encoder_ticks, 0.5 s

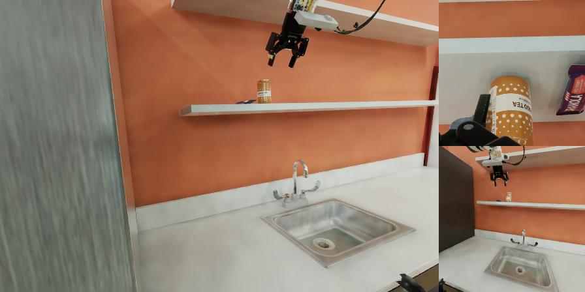R joints 5 -13 -10 -102 1 120 -8, 604 -61 750, 51 2 -86, 0 100 2, 87. Camera -48 455 590, 92 -37 -15, -38 -92 -4
2106,1904,1930,889,2060,3413,1953,87

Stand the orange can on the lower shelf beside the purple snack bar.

2112,1882,1928,858,2043,3425,1964,87
